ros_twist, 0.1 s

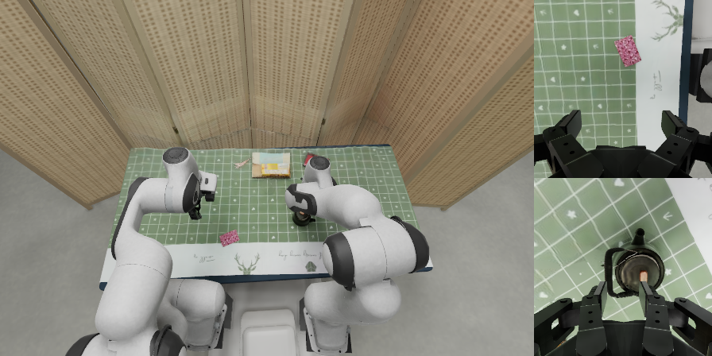R 432 -178 139, 0 0 -100, -87 49 0, 36. L 323 251 317, -2 0 -100, -100 -1 2, 85. Camera -87 -7 1261, 49 1 -87, 3 -100 0

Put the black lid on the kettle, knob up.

right_twist: {linear: {x: 0.017, y: -0.010, z: -0.016}, angular: {x: 0.00, y: 0.00, z: 0.00}}
right_gripper: {position: 0.036}
left_twist: {linear: {x: 0.000, y: 0.000, z: 0.000}, angular: {x: 0.00, y: 0.00, z: 0.00}}
left_gripper: {position: 0.085}
